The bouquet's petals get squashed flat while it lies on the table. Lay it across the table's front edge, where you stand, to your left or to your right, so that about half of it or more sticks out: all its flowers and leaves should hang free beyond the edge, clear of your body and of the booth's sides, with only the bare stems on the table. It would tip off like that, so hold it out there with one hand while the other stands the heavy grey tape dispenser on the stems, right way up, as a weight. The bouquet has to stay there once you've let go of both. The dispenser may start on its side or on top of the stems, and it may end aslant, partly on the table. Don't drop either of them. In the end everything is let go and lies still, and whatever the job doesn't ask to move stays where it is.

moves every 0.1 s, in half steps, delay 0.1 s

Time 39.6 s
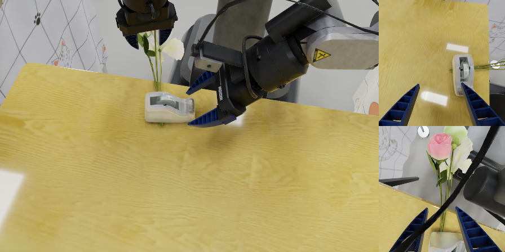C559 R476657397493598519597502524049e423584415 L500650349427568495494501600071e616591354

hold
hold
hold
hold
hold
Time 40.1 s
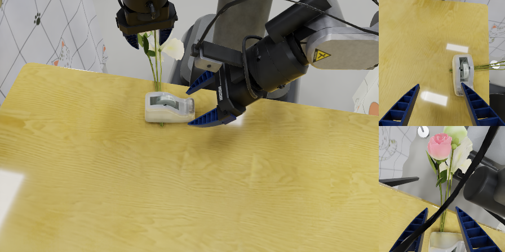C559 R476657397493598519597502524049e423584415 L500650349427568495494501600071e616591354

hold
hold
hold
hold
hold
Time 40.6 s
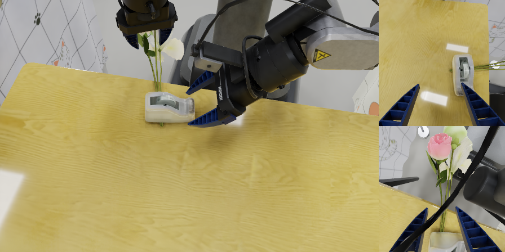C559 R476657397493598519597502524049e423584415 L500650349427568495494501600071e616591354

hold
hold
hold
hold
hold
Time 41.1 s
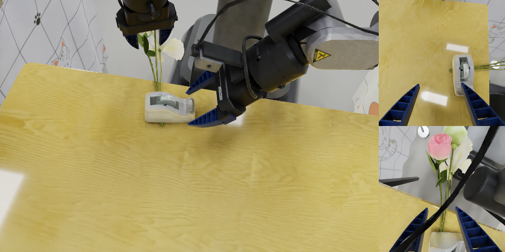C559 R476657397493598519597502524049e423584415 L500650349427568495494501600071e616591354

done
